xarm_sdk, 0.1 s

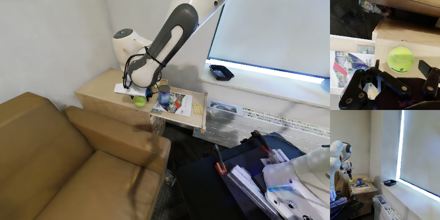R 582 357 54, 18 -12 -98, 50 87 -2, 89. Camera 62 420 482, 66 -28 -70, -33 -94 6
arm.set_servo_cartesian([582.4, 357.1, 54.4, -179.1, 12.3, 150.4])
arm.set_gripper_position(846)

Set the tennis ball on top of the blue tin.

arm.set_servo_cartesian([589.3, 361.2, 37.4, -180.2, 12.2, 150.4])
